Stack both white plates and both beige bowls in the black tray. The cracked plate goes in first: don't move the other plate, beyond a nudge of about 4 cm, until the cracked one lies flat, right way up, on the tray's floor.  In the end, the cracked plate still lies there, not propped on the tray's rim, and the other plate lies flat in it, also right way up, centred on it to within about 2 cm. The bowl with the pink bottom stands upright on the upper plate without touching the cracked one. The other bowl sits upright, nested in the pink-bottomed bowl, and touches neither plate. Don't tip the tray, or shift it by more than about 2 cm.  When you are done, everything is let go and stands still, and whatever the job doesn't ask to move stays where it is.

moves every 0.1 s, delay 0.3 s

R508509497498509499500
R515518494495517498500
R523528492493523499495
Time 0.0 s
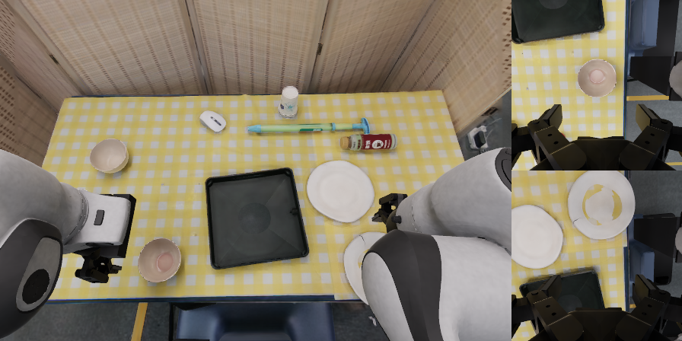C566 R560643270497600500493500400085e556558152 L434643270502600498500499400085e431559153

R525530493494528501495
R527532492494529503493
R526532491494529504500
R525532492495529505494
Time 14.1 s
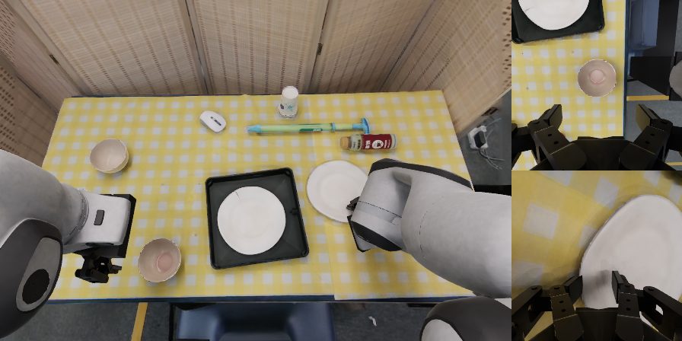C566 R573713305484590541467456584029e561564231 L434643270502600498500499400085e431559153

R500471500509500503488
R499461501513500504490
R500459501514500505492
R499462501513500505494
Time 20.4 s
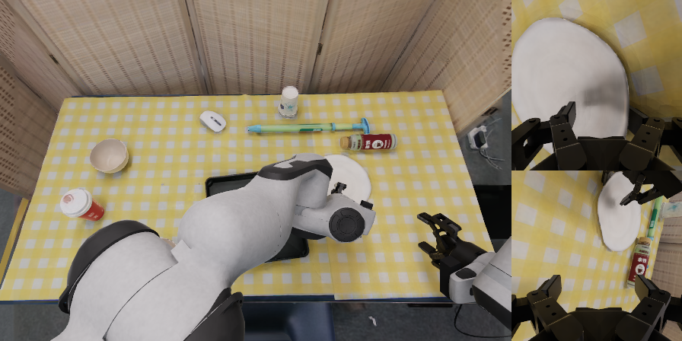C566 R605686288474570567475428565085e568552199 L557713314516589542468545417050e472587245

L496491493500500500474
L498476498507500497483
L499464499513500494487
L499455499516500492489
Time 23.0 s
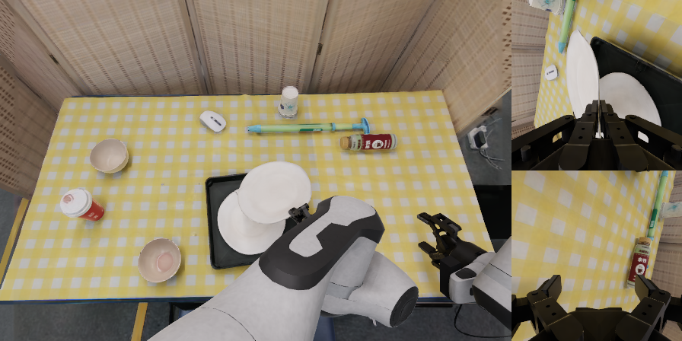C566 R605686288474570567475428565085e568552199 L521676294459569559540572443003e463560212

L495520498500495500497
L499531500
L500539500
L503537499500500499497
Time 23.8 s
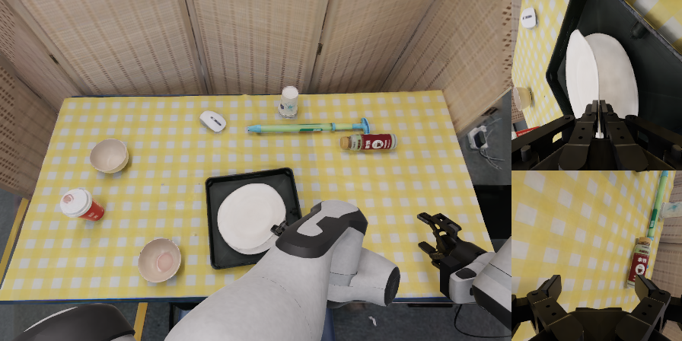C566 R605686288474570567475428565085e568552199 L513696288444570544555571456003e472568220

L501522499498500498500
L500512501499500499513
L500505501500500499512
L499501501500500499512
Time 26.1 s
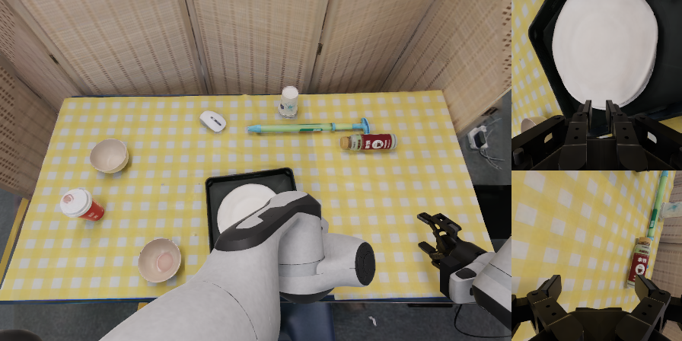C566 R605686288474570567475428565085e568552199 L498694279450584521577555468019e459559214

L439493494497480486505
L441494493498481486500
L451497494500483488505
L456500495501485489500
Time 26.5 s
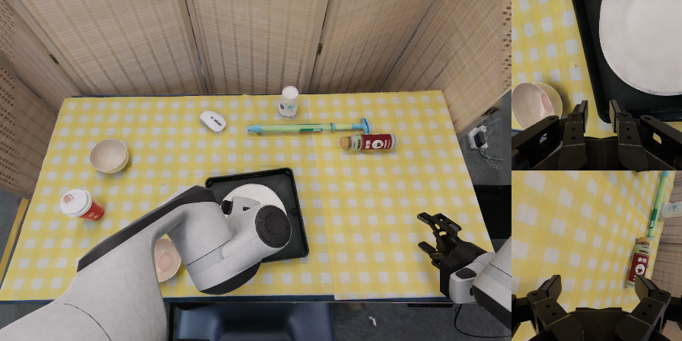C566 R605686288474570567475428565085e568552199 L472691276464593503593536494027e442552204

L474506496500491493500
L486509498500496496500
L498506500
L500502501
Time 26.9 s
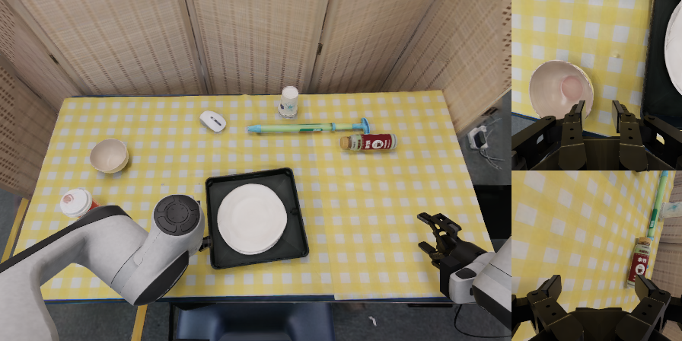C566 R605686288474570567475428565085e568552199 L451690273480598497596520518032e431550194

hold
hold
hold
hold
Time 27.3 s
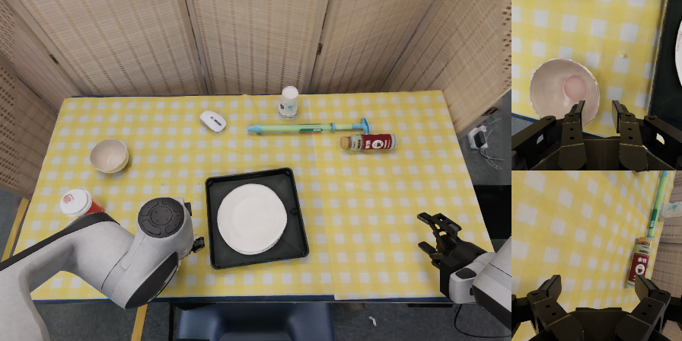C566 R605686288474570567475428565085e568552199 L449692273483598497596518520032e430550194

L498515500
L496529500
L495535500
L496528501
L498511502500500500468
L500502501500500500468
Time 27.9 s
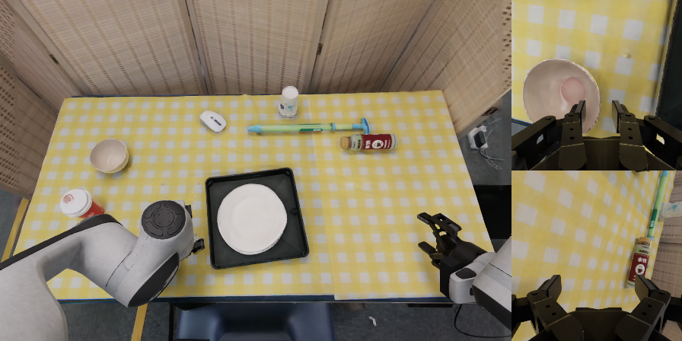C566 R605686288474570567475428565085e568552199 L448699272482598496596518520032e433551200

L501498501500500500471
L501499499500500499480
L501499499500500499490
L501499499500500499494
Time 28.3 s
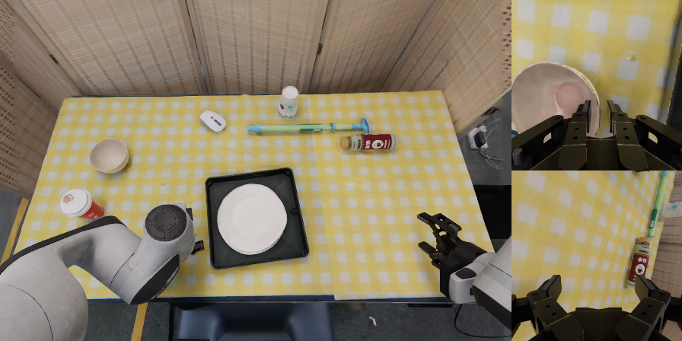C566 R605686288474570567475428565085e568552199 L447704273482598496596518520015e435552207

L501484499500500500494
L501469499500500500494
L500465499
L499474499
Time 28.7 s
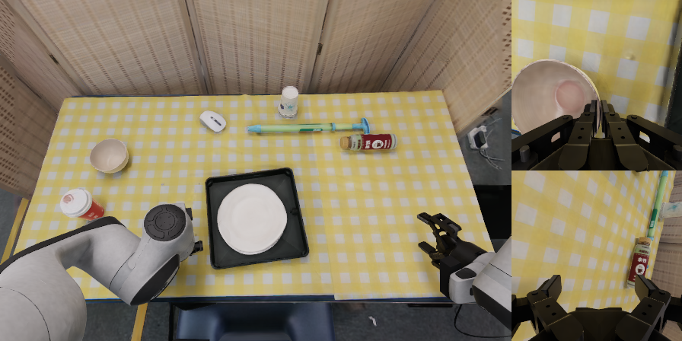C566 R605686288474570567475428565085e568552199 L447703273483598496596517520006e434552205

L500491499
L501497500
hold
hold
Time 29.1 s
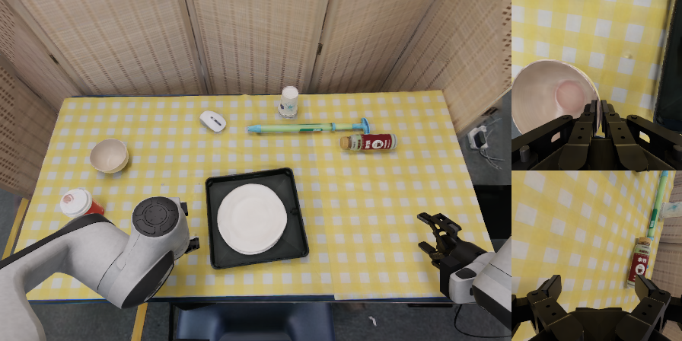C566 R605686288474570567475428565085e568552199 L447692272483598496596517520006e430550194

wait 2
L512488506
L524476511500501500495
L546476519500505500495
L556487522500506500495
L563500526499507501495
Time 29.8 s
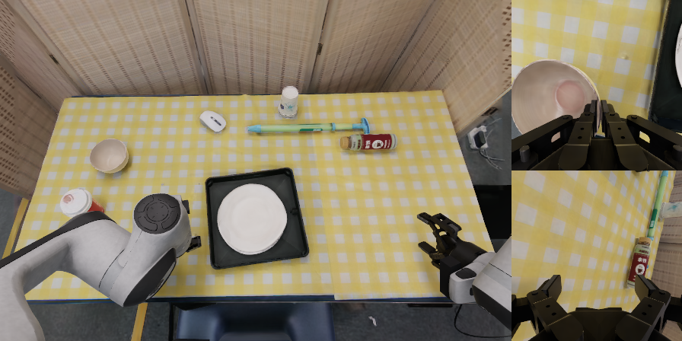C566 R605686288474570567475428565085e568552199 L450689274483599496597517520006e431550194

L561502528499507501495
L560499528500506500495
L559499527500506500495
L557501526500506501495
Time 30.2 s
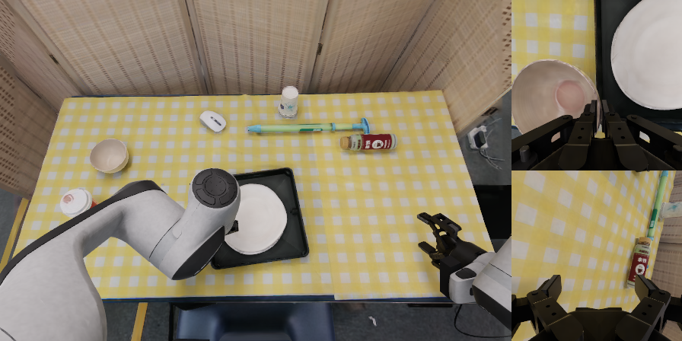C566 R605686288474570567475428565085e568552199 L474684284483598498598517510006e438552202

L556502526500506501495
L541506520500505500495
L528509515500504500495
L510519508
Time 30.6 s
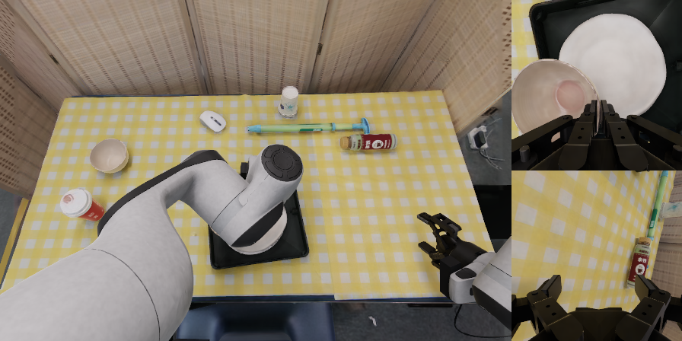C566 R605686288474570567475428565085e568552199 L499684296483599500599517500006e450557215

L503526504
L498530501
L498528502
L499519503
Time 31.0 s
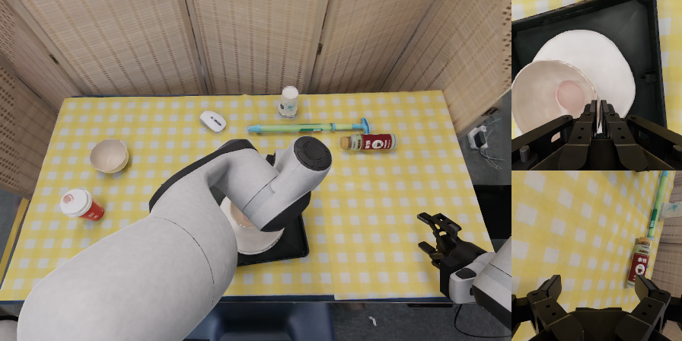C566 R605686288474570567475428565085e568552199 L509690301483599500598517495006e457562224

L499513502
L499505502501500501519
L499501502501500501519
L499499502500500500518
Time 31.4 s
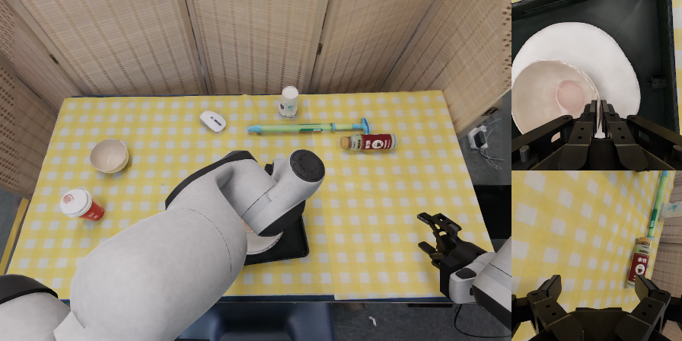C566 R605686288474570567475428565085e568552199 L509700301483599500598517495006e460566228

L499500502500500500509
L499500501
hold
hold
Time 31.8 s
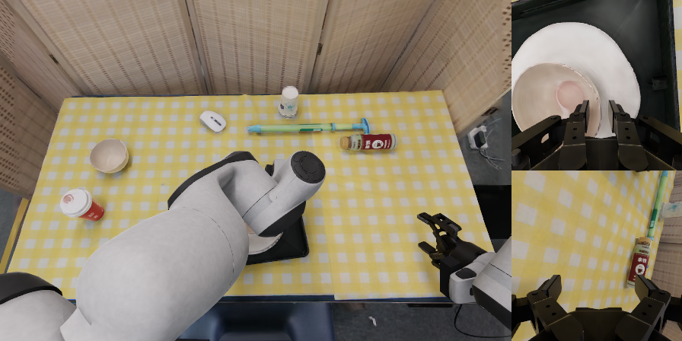C566 R605686288474570567475428565085e568552199 L509701301483599500598517495024e461566229

hold
L502485501
L505470500
L503462499
L500468498
L488472504
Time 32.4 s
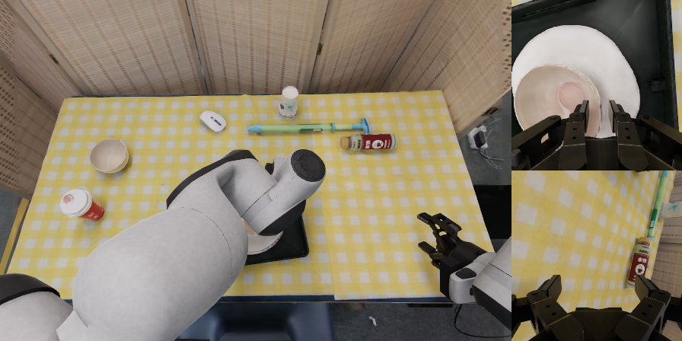C566 R605686288474570567475428565085e568552199 L510698302483599501598517495024e460565228

L480468509
L460470517
L447479521499501500500
L439494525
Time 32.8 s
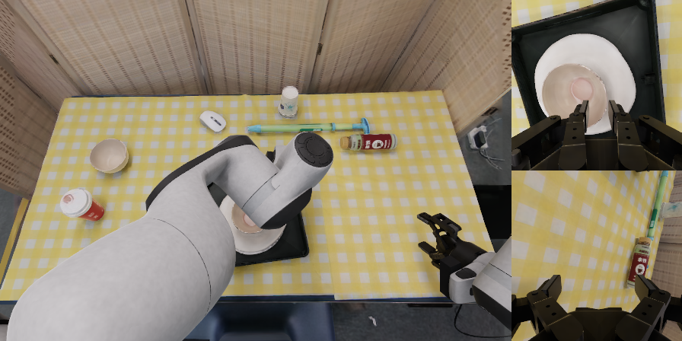C566 R605686288474570567475428565085e568552199 L507684303483598501598518495024e455561222

L441499527500502499500
L443501526
L441500526500502500500
L441499527
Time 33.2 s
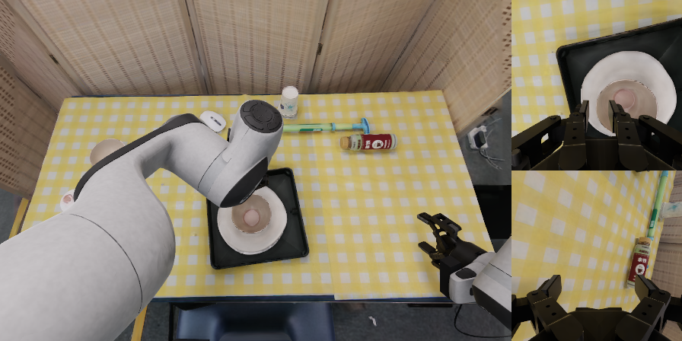C566 R605686288474570567475428565085e568552199 L484676312482598500598518494024e447557219

L443500527501502500500
L443501528501502500504
L441501528500502500500
L441500528499502500505
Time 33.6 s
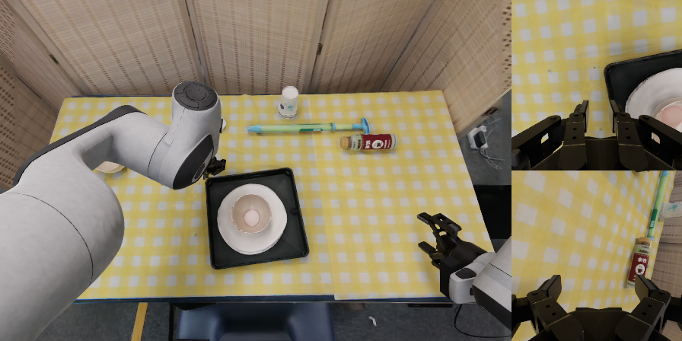C566 R605686288474570567475428565085e568552199 L458676323482598501598518492024e442557221

L443500528
L444501528500502499500
L443500529
L445505528500502499500
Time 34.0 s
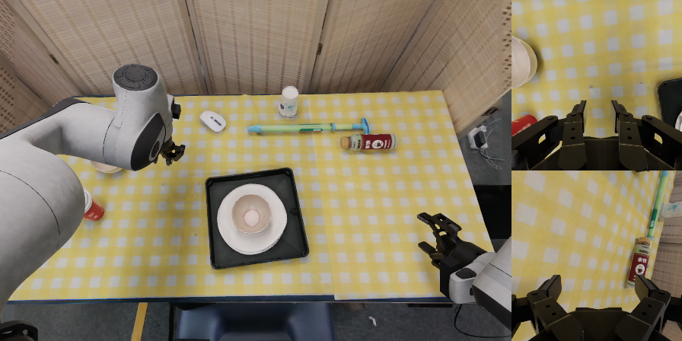C566 R605686288474570567475428565085e568552199 L432676334482598502598518490029e437560227

L447510527
L462525520
L474535515
L492533507
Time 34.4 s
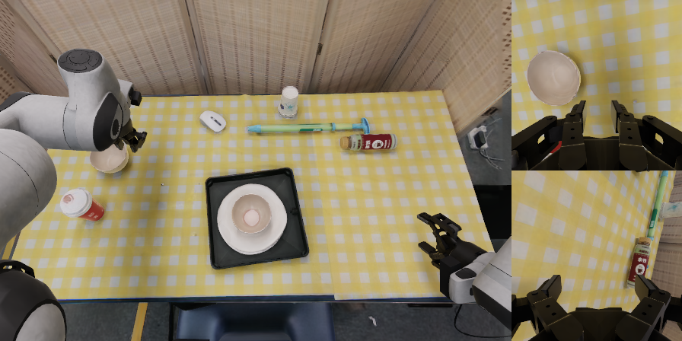C566 R605686288474570567475428565085e568552199 L406677344482598502598518487030e432565236

L499523503
L502507500
hold
hold
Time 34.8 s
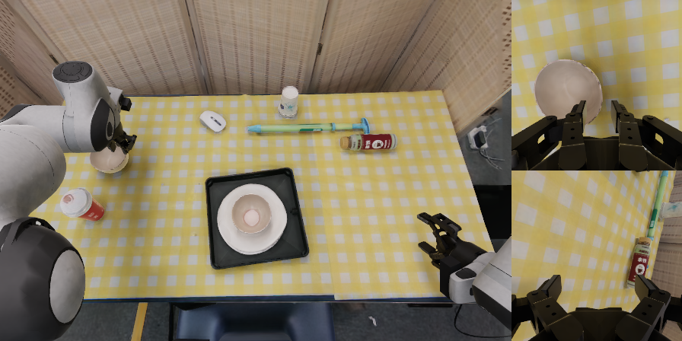C566 R605686288474570567475428565085e568552199 L396691348483598502598518487030e429572245

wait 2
L499513500500501500500
L497525500
L496531501
L497525502
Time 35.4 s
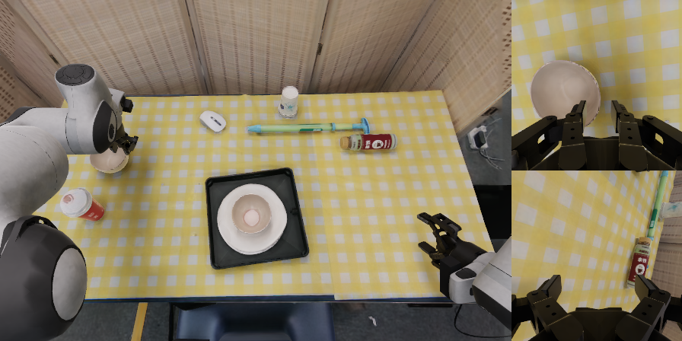C566 R605686288474570567475428565085e568552199 L396692348483599502598517487030e429574246

L499509502500500500470
L500501501500500500470
L500498501500500500473
L500499500500500500482
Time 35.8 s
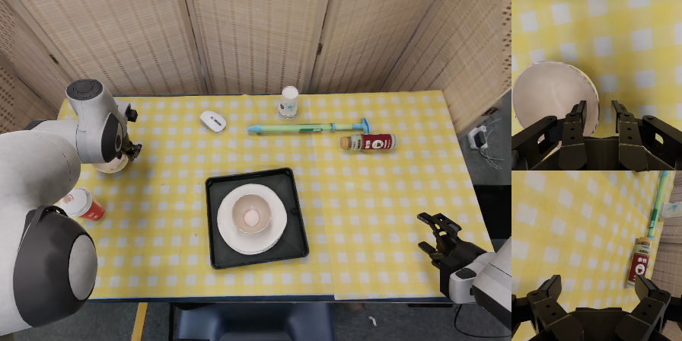C566 R605686288474570567475428565085e568552199 L395703348483598502598517486029e429578250

L500499499500500500491
L500499499500500500494
L500484500500500500494
L500468500500500500494
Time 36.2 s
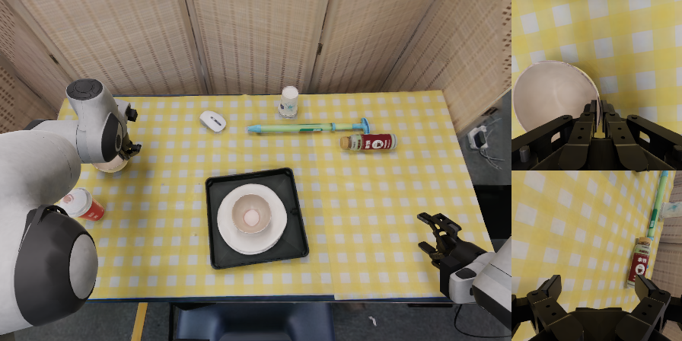C566 R605686288474570567475428565085e568552199 L395702349483598502598517486006e429577250

L500465499
L499474498
L499493499
hold
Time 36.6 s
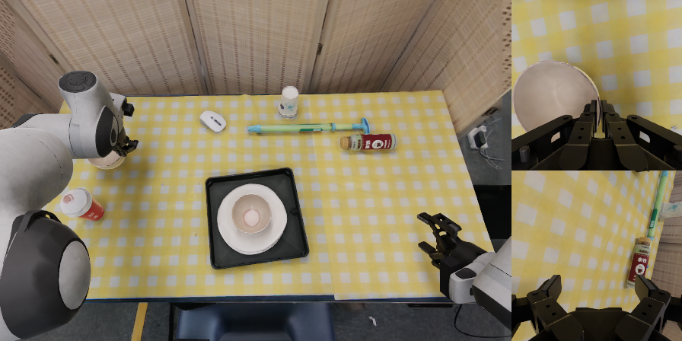C566 R605686288474570567475428565085e568552199 L395694349483599503598517486006e429575248

hold
hold
hold
hold
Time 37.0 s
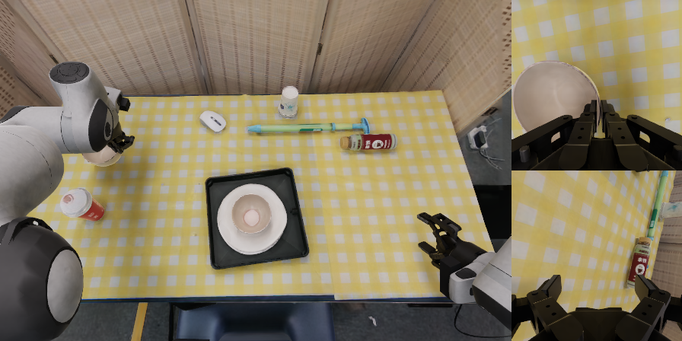C566 R605686288474570567475428565085e568552199 L395690348483599502598517486006e429572244

L511491494500501500494
L523482488
L542480477500503500494
L551486470500505501494
L555496467500506500494
L555497469500506500494
L552496470500506500494
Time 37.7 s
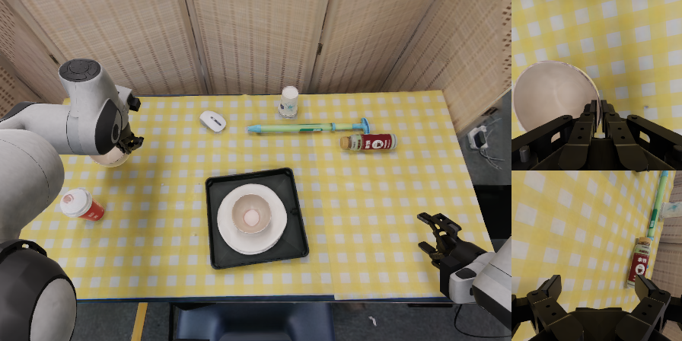C566 R605686288474570567475428565085e568552199 L408684343483598503597517482006e432566238

L554496470501506500494
L554497469501506500494
L553497469500505500494
L553496470500505500494
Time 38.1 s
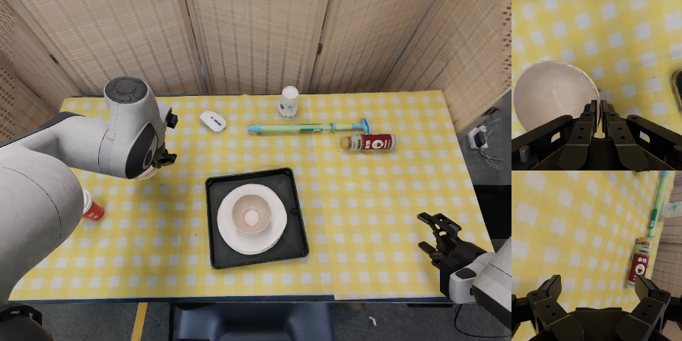C566 R605686288474570567475428565085e568552199 L432682331483598504595517473006e437560227

L553496471500506500494
L553496470500506500494
L553496470500506500494
L554496470500506500494
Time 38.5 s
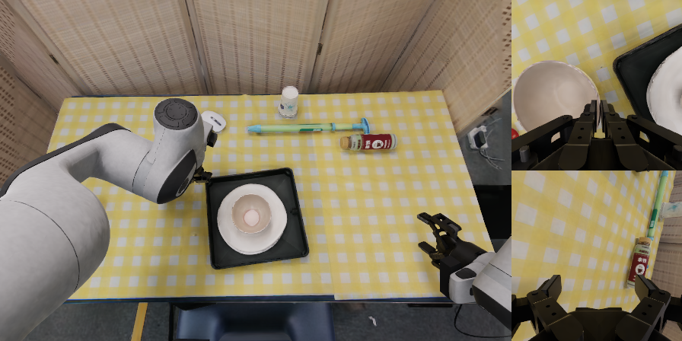C566 R605686288474570567475428565085e568552199 L456681319484598506592517465006e441556219

L554496470500505500494
L553496470500505501494
L553496470500506501494
L547502475500505500494
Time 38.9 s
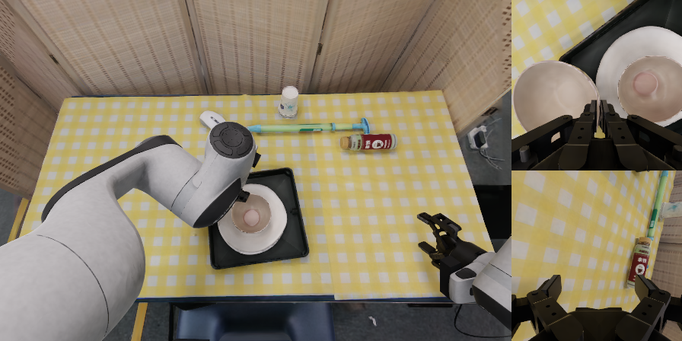C566 R605686288474570567475428565085e568552199 L481680307485599508588517456006e444555214

L540508479500504500494
L521522490
L510529497
L500530502
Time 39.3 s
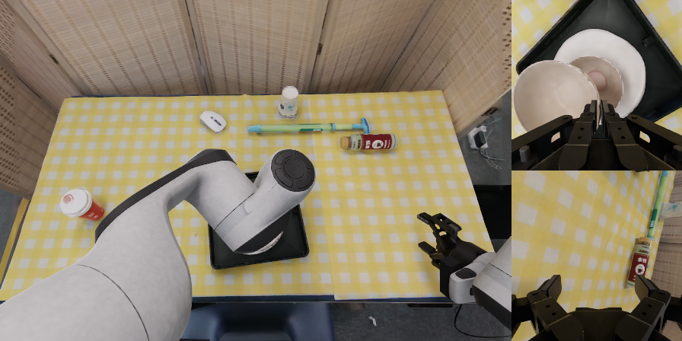C566 R605686288474570567475428565085e568552199 L503679296485598509584518449006e448555212

L500525502
L501516501
L500512501
L500506501500500500518
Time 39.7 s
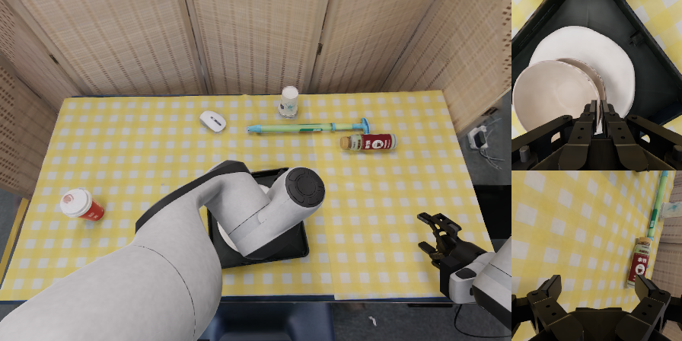C566 R605686288474570567475428565085e568552199 L507691294485598509584518448006e453558218

L500501500500500500518
L501498500500500500517
L500499500500500500509
hold
